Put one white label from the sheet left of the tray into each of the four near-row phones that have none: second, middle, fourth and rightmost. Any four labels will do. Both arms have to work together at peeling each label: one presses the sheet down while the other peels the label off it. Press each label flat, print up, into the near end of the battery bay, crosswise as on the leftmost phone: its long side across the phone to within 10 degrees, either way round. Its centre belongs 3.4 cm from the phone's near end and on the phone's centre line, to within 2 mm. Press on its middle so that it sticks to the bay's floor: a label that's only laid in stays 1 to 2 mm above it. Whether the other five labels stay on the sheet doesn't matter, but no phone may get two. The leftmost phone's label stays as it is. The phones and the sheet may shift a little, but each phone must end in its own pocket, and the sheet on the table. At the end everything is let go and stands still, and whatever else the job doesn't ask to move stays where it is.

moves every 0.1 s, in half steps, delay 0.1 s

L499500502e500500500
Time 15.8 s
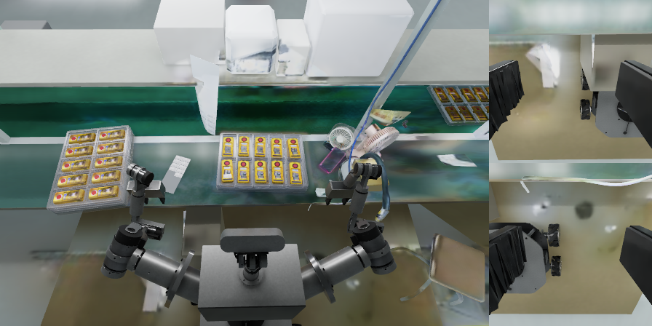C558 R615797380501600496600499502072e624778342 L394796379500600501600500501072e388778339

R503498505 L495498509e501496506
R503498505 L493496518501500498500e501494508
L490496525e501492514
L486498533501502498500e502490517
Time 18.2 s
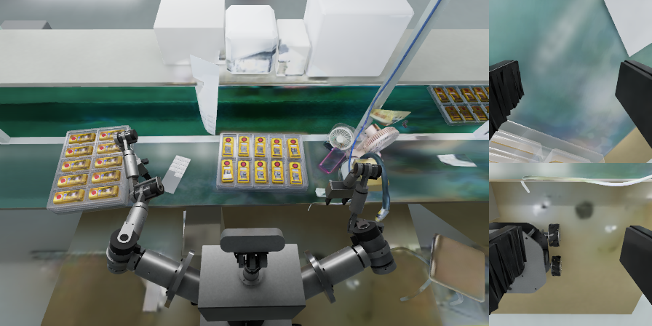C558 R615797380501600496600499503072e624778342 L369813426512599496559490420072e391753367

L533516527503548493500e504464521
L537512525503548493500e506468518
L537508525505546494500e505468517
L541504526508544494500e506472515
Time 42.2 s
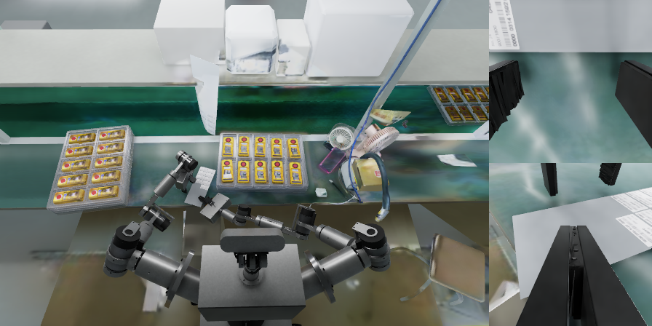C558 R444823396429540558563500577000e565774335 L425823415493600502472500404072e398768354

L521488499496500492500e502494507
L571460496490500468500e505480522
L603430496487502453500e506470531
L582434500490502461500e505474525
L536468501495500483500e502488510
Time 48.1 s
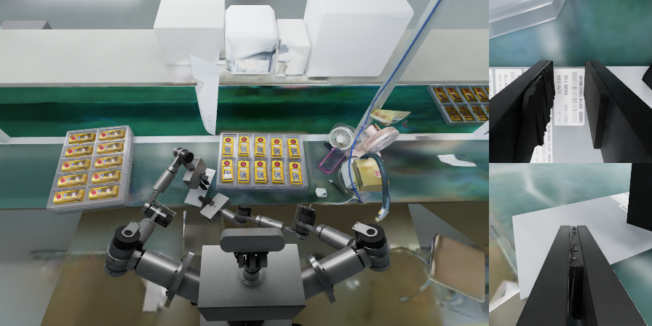C558 R444823396429540558563501577000e565774335 L451820412532594490471500404022e400766357

L500368503e502458535
L503434505e500478518
L502488501
hold
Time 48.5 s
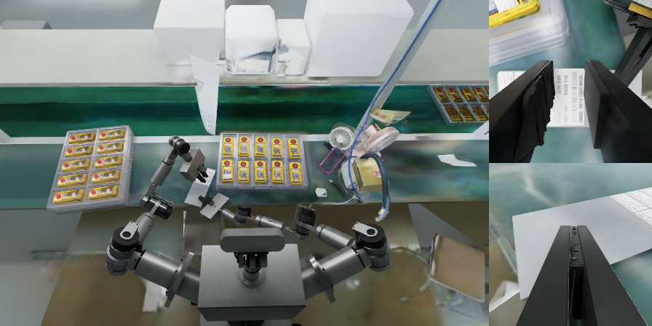C558 R444823396429540558563501577000e565774335 L452801413533594491471501404022e400760362

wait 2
L517502504498498499500e510496503
L564508513497492497500e537488512
L613516522494484498500e567476519
L650518524496480499500e592466520
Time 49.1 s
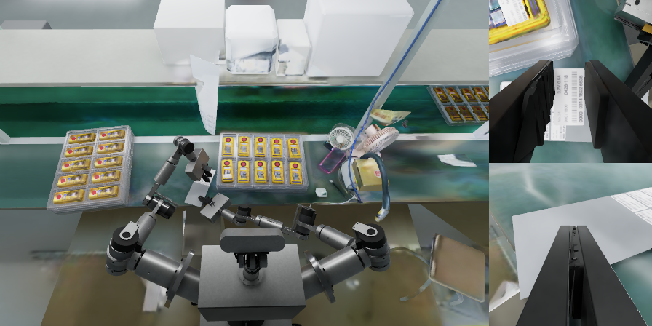C558 R444823396429540558563501577000e565774335 L461803415535593491477499403022e405758363

L664516523497478500500e604456515
L657514519502476501500e606450509
L633508518505478504500e594452502
L600506514505484504500e577458498
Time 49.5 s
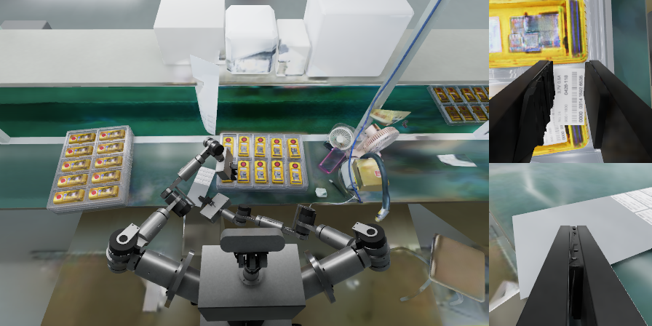C558 R444823396429540558563501577000e565774335 L491807420536593495493498400022e424751366

L559500507503490503500e547474497
L521500499e515492497
L504498501
hold
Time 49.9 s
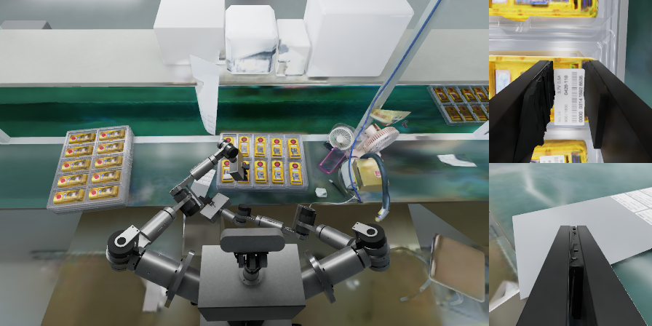C558 R444823396429540558563501577000e565774335 L505808421534594500501500400022e435744366

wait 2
L502502501
L503504503
L503502503
L503502503500502500500
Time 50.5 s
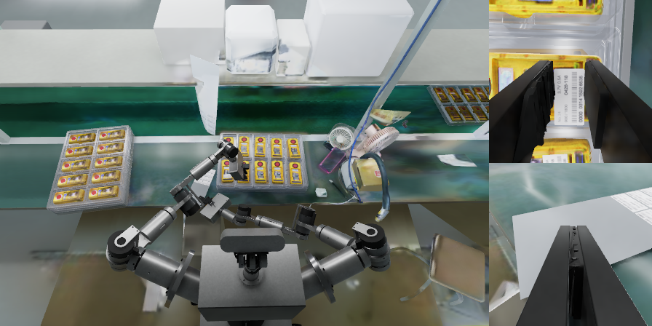C558 R444823396429540558563501577000e565774335 L504808422534594501502500400022e435743366

L502502504
L502502504
L503502503
L503502503500502500500
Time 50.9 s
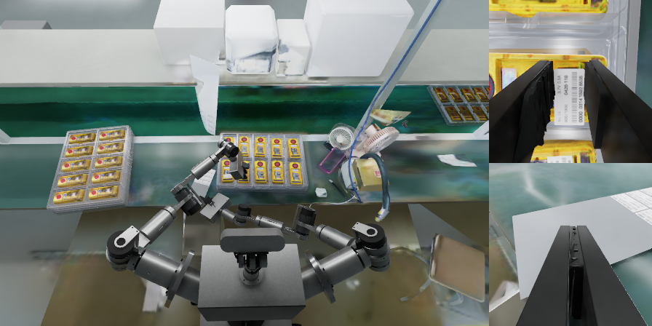C558 R444823396429540558563501577000e565774335 L504808423533594501501500400022e436742366

L503502503
L505502504e498488506
L505504504500502500500e498486506
hold
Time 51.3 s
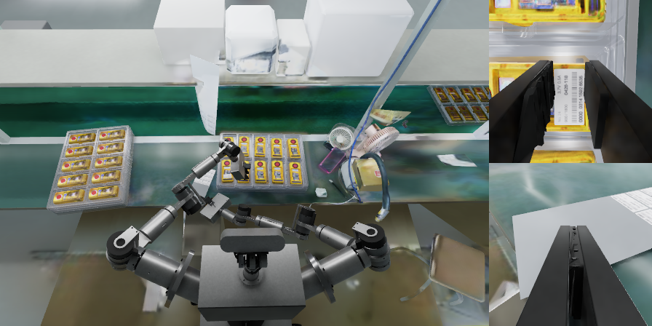C558 R444823396429540558563501577000e565774335 L506809423534594500500500400022e438740366

hold
hold
hold
hold
L500500500501500498514
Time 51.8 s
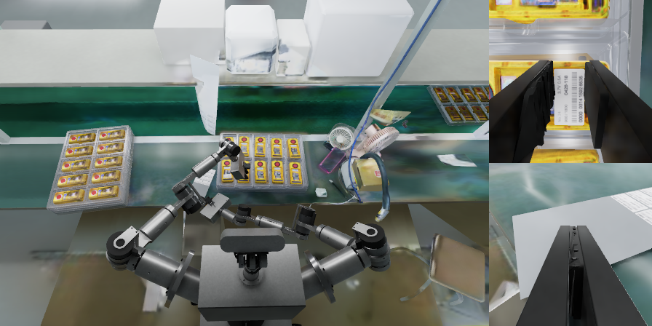C558 R444823396429540558563501577000e565774335 L506809423534594500500500400022e438739366

L500500500500500500505
L502500501500500500495
L499498502
hold
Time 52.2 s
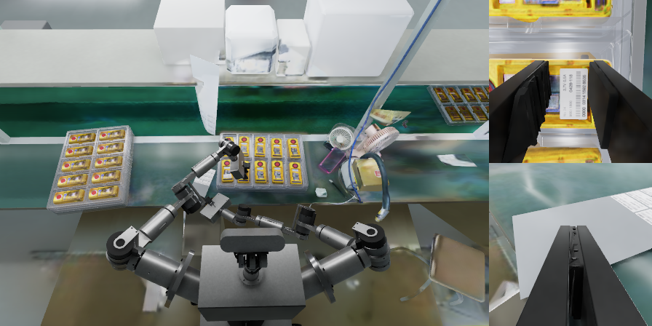C558 R444823396429540558563501577000e565774335 L506809424534594500500500400028e438739367

hold
hold
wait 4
L500500500500500500471
L500500500500500500471
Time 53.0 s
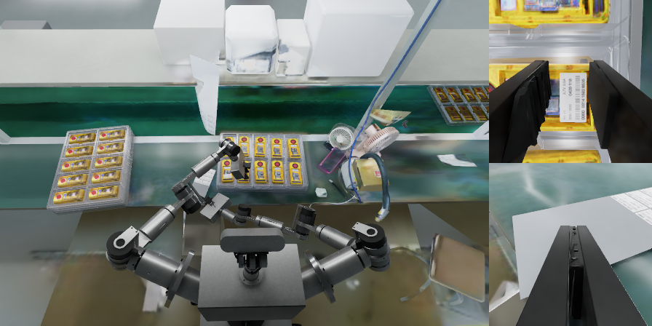C558 R444823396429540558563501577000e565774335 L506809424535594500499501400028e438739367

hold
hold
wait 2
L497512497
L492522494
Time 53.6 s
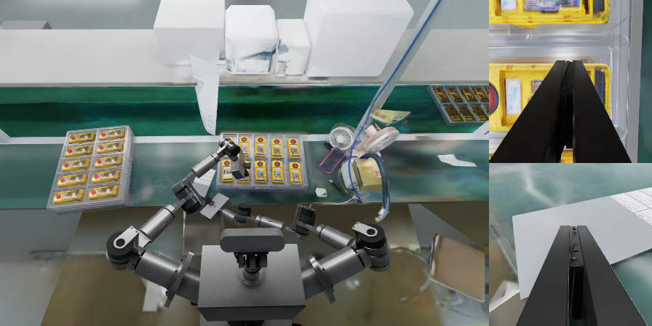C558 R444823396429540558563501577000e565774335 L506809424535594500499500400000e438739366

L494518495
L498514499
L500512500
L500506500
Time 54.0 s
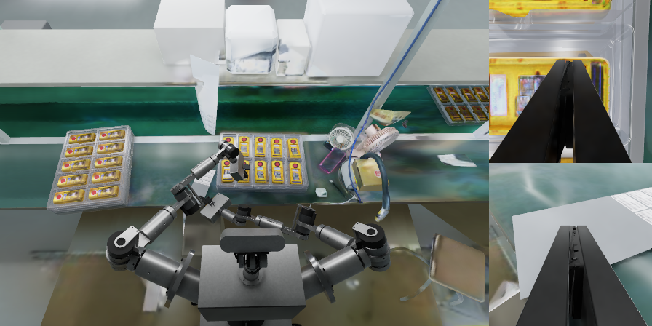C558 R444823396429540558563501577000e565774335 L506812423535594500500500400000e436741366

hold
hold
hold
L498490499
L498478499
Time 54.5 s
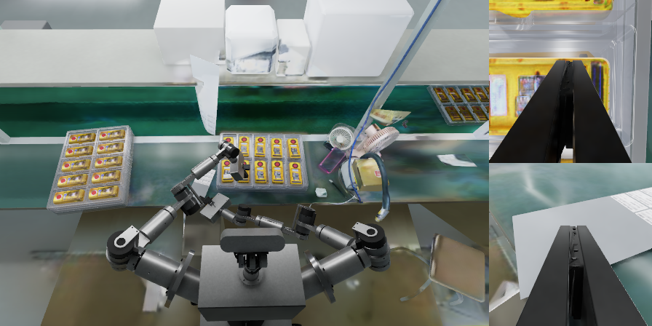C558 R444823396429540558563501577000e565774335 L506812423535594500500500400000e437741366

L497476500
L499472502500500500530
L502472501500500500530
L502472501500500500511
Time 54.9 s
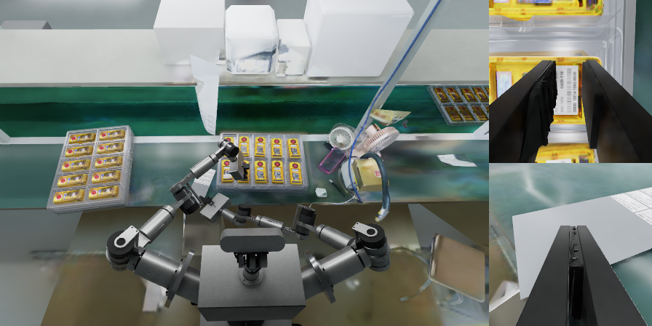C558 R444823396429540558563501577000e565774335 L505808423534594500499500400024e435741367

L500472500e486482511
L502482501e487486510
L496494505
hold
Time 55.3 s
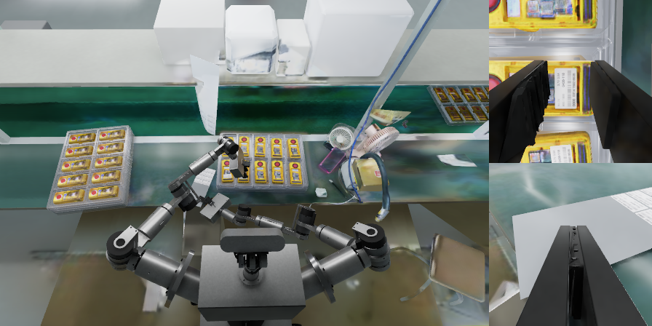C558 R444823396429540558563501577000e565774335 L505803423534594499499500400030e433738369

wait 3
L483502496500506500500e483512502
L435508488497518500500e451536504
L375510489496528499500e415556503
L326504492498530496500e389568494
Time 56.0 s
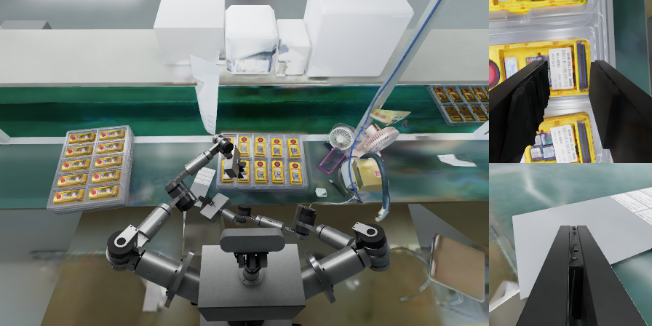C558 R444823396429540558563501577000e565774335 L496803421534594495489499401030e427742369

L300500495501524498500e385568483
L312500497503516500500e400554478
L373498497503508500500e434534483
L452498499e475512493
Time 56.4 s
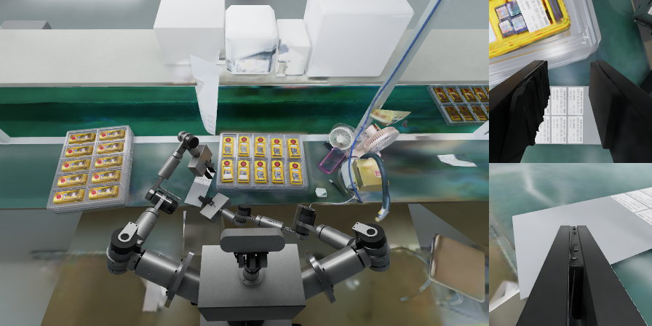C558 R444823396429540558563501577000e565774335 L457803420533594490472500404030e406754366

L493502499
hold
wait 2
L502540501e502512491
L502616501e505534475
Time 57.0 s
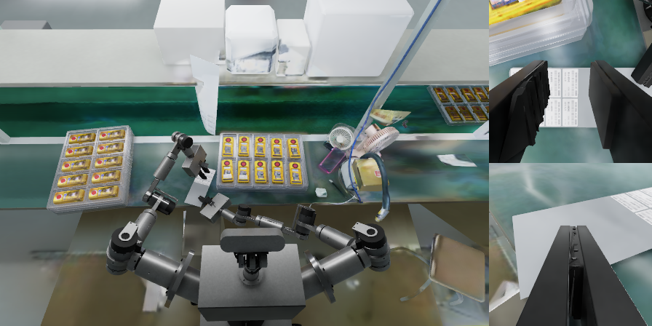C558 R444823396429540558563501577000e565774335 L454804421533594491472501404030e403756365

L498632493e504538473
L495568491e501518486
L498514496
hold
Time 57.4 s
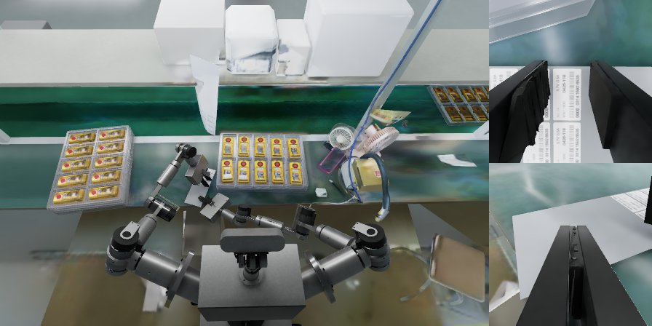C558 R444823396429540558563501577000e565774335 L453823419533594490472500404030e404762361

hold
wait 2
L497502500
L497506500
L499508502
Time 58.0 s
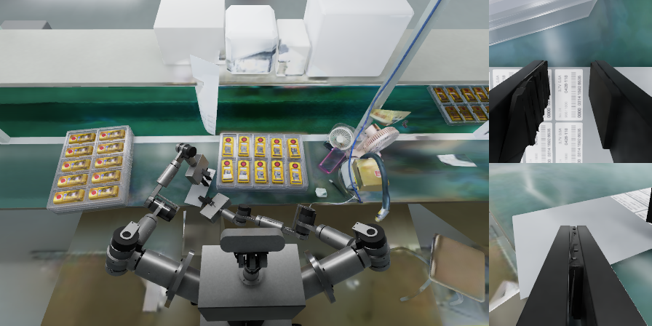C558 R444823396429540558563501577000e565774335 L454823419533594490471500404030e404761361

L499506502
L497506500
L498504499
L500504500
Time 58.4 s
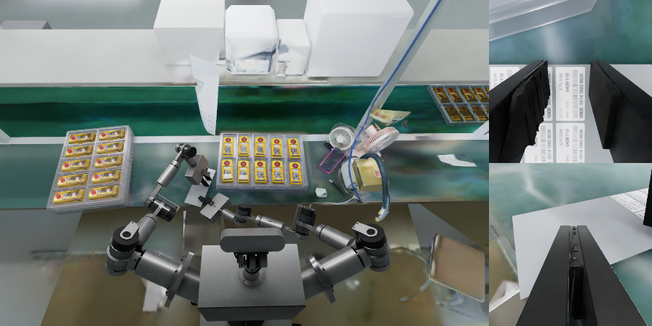C558 R444823396429540558563501577000e565774335 L453824420534594490472500404030e404761361

L500504500
L500504500
L500506500
L500504500
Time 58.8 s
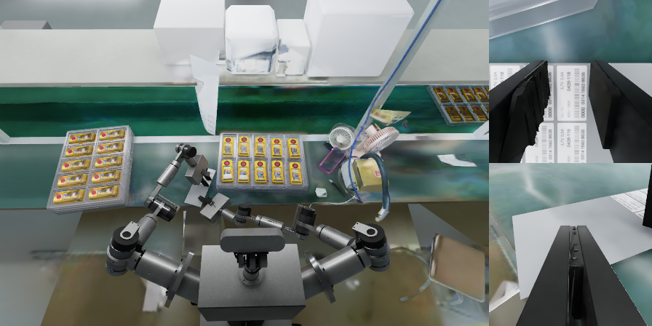C558 R444823396429540558563501577000e565774335 L453825420534594491472501404030e404761361

L500504500
L500506500
L500504500
L500504500
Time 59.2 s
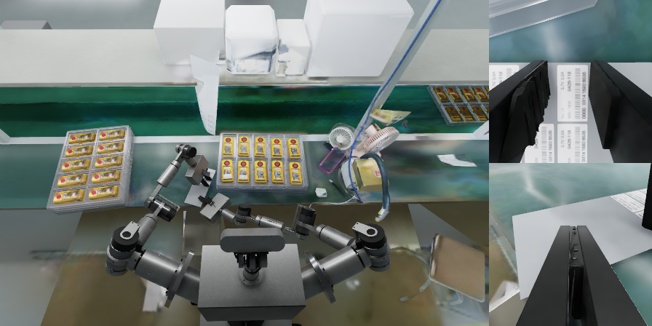C558 R444823396429540558563501577000e565774335 L453825420534594491472501404030e404761361

L500506500
L500504500
hold
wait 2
L498502499500500500487
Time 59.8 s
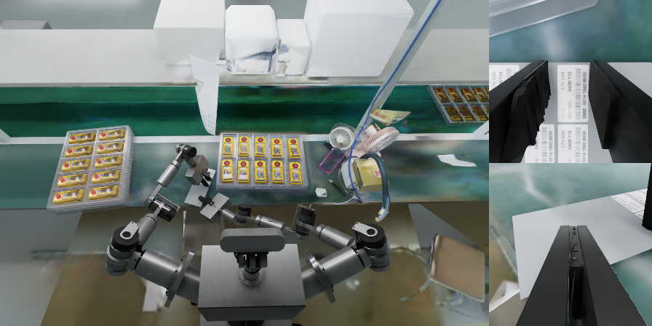C558 R444823396429540558563501577000e565774335 L453826420534594491472501404029e404761361

L498502499500500500487
L497504500500500500493
L497500500502500501495
L498500499502500501495
